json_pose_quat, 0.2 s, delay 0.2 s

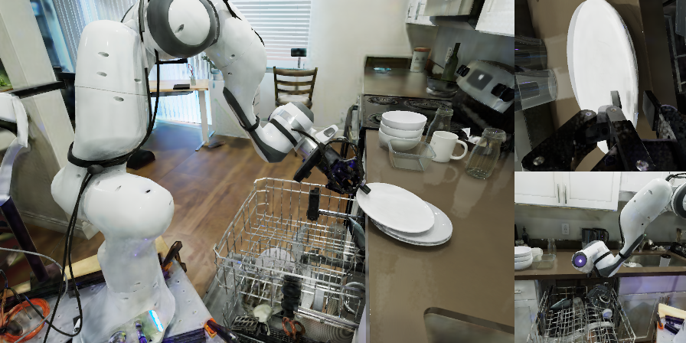R 603 -138 51, 26 -82 -50, -14 49 -86, 28. Camera -31 -508 489, 51 71 -48, 81 -58 0
{"arm": {"position": [0.603, -0.138, 0.051], "rotation": [0.081, -0.127, 0.858, -0.491], "gripper": 0.028}}

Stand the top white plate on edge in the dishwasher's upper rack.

{"arm": {"position": [0.606, -0.138, 0.049], "rotation": [0.080, -0.127, 0.859, -0.489], "gripper": 0.019}}
